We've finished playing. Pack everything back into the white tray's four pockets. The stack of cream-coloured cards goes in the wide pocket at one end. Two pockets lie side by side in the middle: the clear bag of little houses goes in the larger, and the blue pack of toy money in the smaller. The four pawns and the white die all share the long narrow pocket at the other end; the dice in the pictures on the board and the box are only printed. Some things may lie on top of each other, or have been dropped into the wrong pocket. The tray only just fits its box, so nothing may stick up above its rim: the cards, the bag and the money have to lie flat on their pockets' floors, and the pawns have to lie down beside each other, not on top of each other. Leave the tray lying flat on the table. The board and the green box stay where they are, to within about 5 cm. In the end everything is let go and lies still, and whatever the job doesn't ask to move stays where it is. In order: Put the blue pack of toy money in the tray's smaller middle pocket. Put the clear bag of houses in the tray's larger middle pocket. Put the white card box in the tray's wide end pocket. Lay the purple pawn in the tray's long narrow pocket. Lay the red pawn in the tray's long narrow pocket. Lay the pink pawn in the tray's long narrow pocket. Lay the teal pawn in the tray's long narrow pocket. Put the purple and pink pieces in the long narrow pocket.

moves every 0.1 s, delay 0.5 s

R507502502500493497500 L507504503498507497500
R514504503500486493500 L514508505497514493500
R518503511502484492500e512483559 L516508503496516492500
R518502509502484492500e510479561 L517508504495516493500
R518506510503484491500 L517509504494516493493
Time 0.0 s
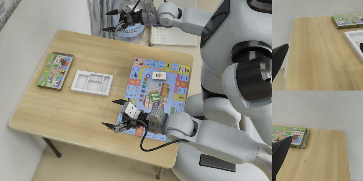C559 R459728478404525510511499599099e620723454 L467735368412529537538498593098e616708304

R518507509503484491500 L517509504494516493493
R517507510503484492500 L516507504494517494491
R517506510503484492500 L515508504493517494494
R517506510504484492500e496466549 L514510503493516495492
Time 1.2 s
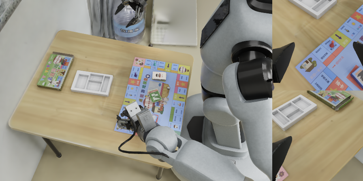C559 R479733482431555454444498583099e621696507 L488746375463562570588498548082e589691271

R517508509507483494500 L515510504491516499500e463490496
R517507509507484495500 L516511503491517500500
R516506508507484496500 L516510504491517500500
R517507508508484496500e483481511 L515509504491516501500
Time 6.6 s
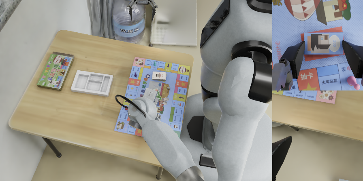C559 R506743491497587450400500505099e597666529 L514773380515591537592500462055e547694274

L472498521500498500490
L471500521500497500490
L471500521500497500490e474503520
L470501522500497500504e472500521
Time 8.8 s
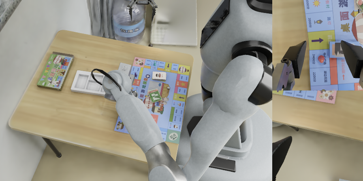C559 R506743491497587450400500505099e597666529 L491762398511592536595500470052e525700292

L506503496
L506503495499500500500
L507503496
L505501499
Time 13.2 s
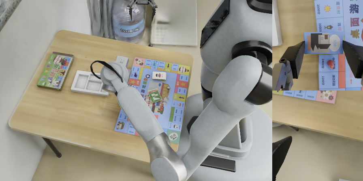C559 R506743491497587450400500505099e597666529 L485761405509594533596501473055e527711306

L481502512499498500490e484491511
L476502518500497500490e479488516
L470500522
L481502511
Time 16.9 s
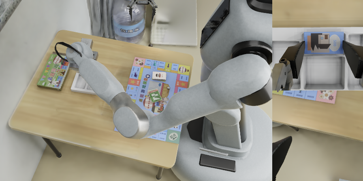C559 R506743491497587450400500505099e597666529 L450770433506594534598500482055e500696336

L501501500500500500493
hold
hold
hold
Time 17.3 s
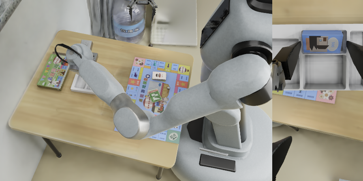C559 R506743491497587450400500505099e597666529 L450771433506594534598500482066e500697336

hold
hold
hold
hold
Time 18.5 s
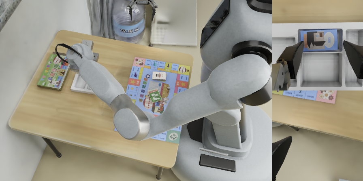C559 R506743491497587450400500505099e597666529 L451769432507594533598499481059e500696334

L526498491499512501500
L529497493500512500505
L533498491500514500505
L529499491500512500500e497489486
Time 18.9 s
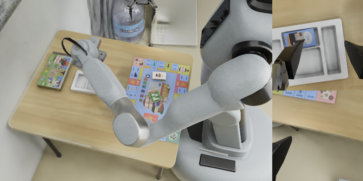C559 R506743491497587450400500505099e597666529 L461763428511594532594500466062e499694328

L531500492500512500506e496487487
L530498489499514501505
L528498492500512501500
L528498492500512501500
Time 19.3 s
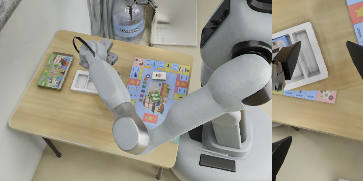C559 R506743491497587450400500505099e597666529 L473763424516594529587500450068e499691321

L532499489500514500500e496486490
L530500491500512500500e494484492
L526498490499512501500
L532498489500514500500
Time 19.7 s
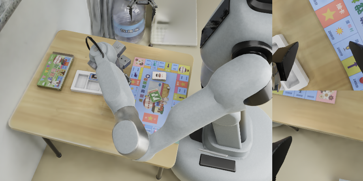C559 R506743491497587450400500505099e597666529 L485763420521595525577500436074e499687316

L529499491500512500500
L527501491500511501500e495487497
L527502491500511500500e493485498
L523501491499510500500
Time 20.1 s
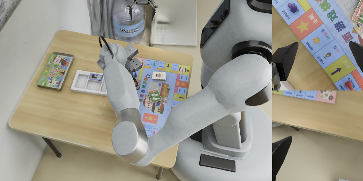C559 R506743491497587450400500505099e597666529 L497763416524595521565500424074e498684312

L517500494500508501500
L514501495500507501500
L512503496500506500500e495490502
L509504497500505500500e493489503
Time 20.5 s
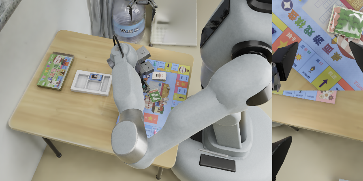C559 R506743491497587450400500505099e597666529 L509763412527595516551500414074e497681310

L506502497500504500500
L507502498500503500500
L507502498500503500500
L507502498500503500500e495493504
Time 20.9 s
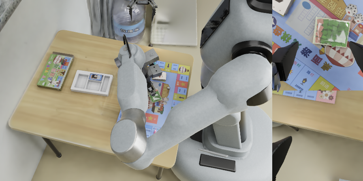C559 R506743491497587450400500505099e597666529 L516764409528595513542500409074e496679310

L506502498500503500500e495491505
L502500499
hold
hold
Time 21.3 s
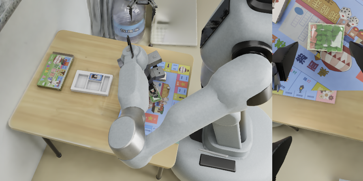C559 R506743491497587450400500505099e597666529 L518766408529595512537500407074e495676310

hold
hold
hold
hold
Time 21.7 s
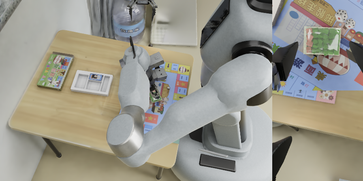C559 R506743491497587450400500505099e597666529 L520767407529595511535500406074e494675311

L500506501500502500500
L500510501500504500500
L499509500
L499508499499501500500
L500509500e497498506
L500510499499501500500e497498505
L498506499
L497505500
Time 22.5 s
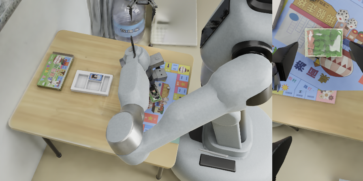C559 R506743491497587450400500505099e597666529 L521768408529595510531501405074e493675313

L498507500
L499508499
L500506499
L499504499
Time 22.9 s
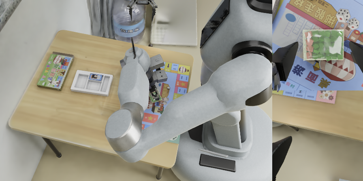C559 R506743491497587450400500505099e597666529 L521771408530595509529500404074e493675314

L499503499500500500480
L500502499500500500480
L500502499500500500486
hold
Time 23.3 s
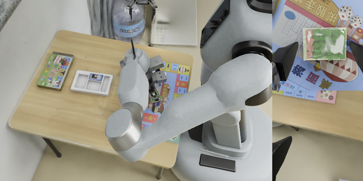C559 R506743491497587450400500505099e597666529 L521773408529595509529500404074e493675315

L500501499
hold
hold
hold
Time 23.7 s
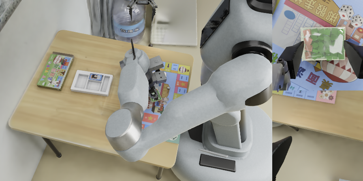C559 R506743491497587450400500505099e597666529 L520773408529595509529500404057e493675315

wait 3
L497487500500498500500
L494473500500496500500
L482471506501492501500
L472478509501488501500
L475486506500489500500
L471492506500488500500
L467496508501486500500
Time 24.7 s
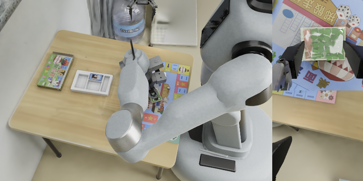C559 R506743491497587450400500505099e597666529 L520771407530595509531499405056e493675314

L468497507501487501500
L470498506500488501500
L467499508500487500500
L470499508501488500500
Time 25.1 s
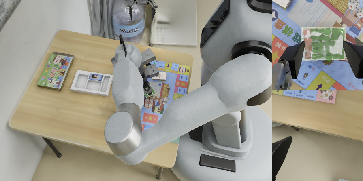C559 R506743491497587450400500505099e597666529 L511764409528595513545499411056e493672311

L470499507501487500500
L468499507500486500500
L469499507500488500500
L470498508501488500500
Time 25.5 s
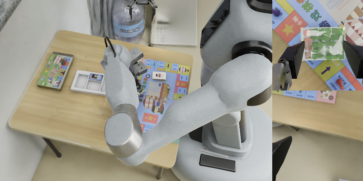C559 R506743491497587450400500505099e597666529 L498763411524595518561500421056e493672311

L466499508500486500500
L471498507500488500500
L471498508501488500500
L467499509501486500500
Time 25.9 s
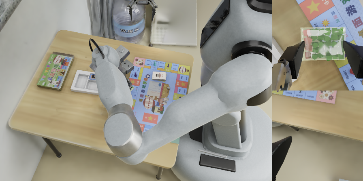C559 R506743491497587450400500505099e597666529 L485763414520595522575500433056e493673312

L470499507500488501500
L471500507500489501500
L473501508501489500500
L475501506501490500500
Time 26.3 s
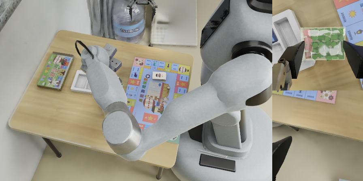C559 R506743491497587450400500505099e597666529 L473763416516595526585500448056e492673314

L482500504500492500500
L486501505500494500500
L488502505501495500500
L490503504501495500500
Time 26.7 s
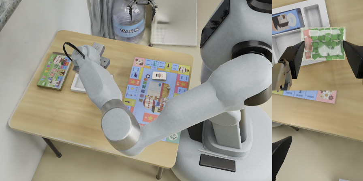C559 R506743491497587450400500505099e597666529 L461763419511595528593500463056e492675318

L492502504500496500500e497496505
L494501505500497500500e496494506
L491501502500497500500
L491501502500497500500
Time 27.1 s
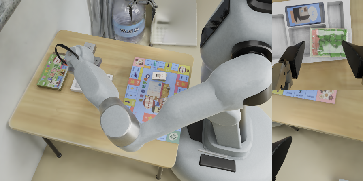C559 R506743491497587450400500505099e597666529 L453764420508595529596500473056e491676321

L492501503500497500500
L496499504
L499499503
L501498503
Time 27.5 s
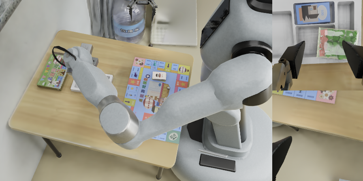C559 R506743491497587450400500505099e597666529 L450766421506595530598500479056e491676322

L501498504
L501498504
L501498504
L500498502
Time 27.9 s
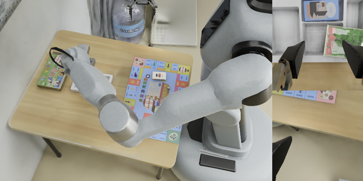C559 R506743491497587450400500505099e597666529 L448767421506595529598500482056e490676324

L500499502
hold
hold
hold
hold
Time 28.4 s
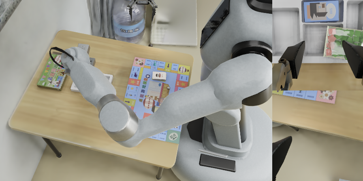C559 R506743491497587450400500505099e597666529 L448767421506595530598500482056e490676324

L508499498500503501522
L515498496501507501522
L513499496500506500516
L511502496499505500500
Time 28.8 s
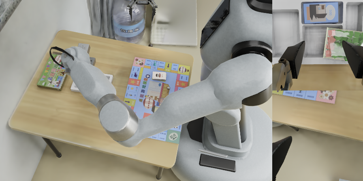C559 R506743491497587450400500505099e597666529 L448767421506595530598500482056e490676324

L511502496500505500500
L512503496500505500500
L508503496500503500500e498493497
L507506498e498494500
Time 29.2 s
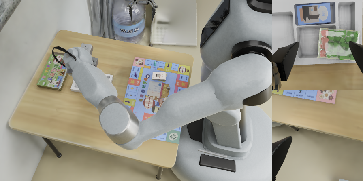C559 R506743491497587450400500505099e597666529 L451766421507595530597501477075e491675322

L501506497
L501508498499501500500
L502509499
L502509498
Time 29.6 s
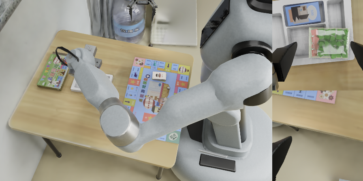C559 R506743491497587450400500505099e597666529 L455766420508595530596501472077e491675320

L501506498
L500504498
L501504499500501500473
L501503499500501500473
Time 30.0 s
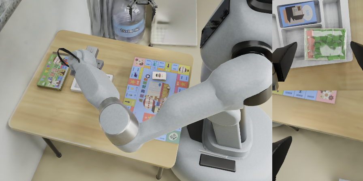C559 R506743491497587450400500505099e597666529 L456768420508595530596501470077e491674320

L501503498499500500481
L501502499499500500494
L501502499500500500495
L501502499500500500495
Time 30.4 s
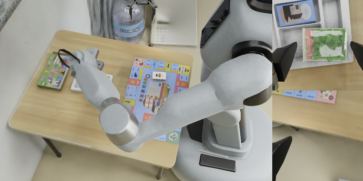C559 R506743491497587450400500505099e597666529 L456770420509595530595501470074e491674320

L501502499500500500505e498496501
Le498496501
hold
hold
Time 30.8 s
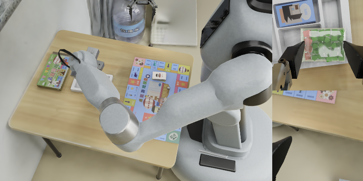C559 R506743491497587450400500505099e597666529 L456770420509595530595501470056e491674320

hold
L494497501500498499500
L489495503500496499500
L485494504500495500500
L485494505500495501500
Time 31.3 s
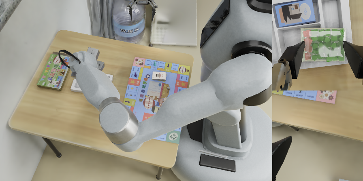C559 R506743491497587450400500505099e597666529 L456770419508595530595501470056e490674321

L486495506501495501500
L488495507501496501500
L489496505501497501500e496492505
L490496506501497501500e496491506
L488496504500497501500
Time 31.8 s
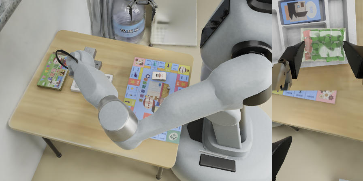C559 R506743491497587450400500505099e597666529 L454770419509595529597499474056e490673322

L492496505
L494496503
L496496503
L497496503
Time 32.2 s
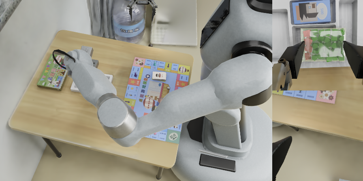C559 R506743491497587450400500505099e597666529 L451770421507595530598499479056e489673324

L497496503
L497496504
L497497503
L498498502
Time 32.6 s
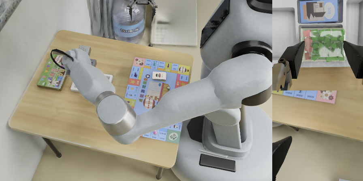C559 R506743491497587450400500505099e597666529 L449770421506595529598499481056e489672325

L499498501
hold
hold
hold
hold
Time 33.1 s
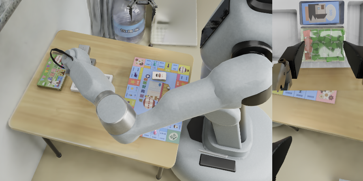C559 R506743491497587450400500505099e597666529 L448769422506595530598500481056e489672326

L500501500
L500502500501499500500
L500504499
L502506499
L502505499
L501504499e497493502
L501504499e497492502
L499503498
L499502499499500500514
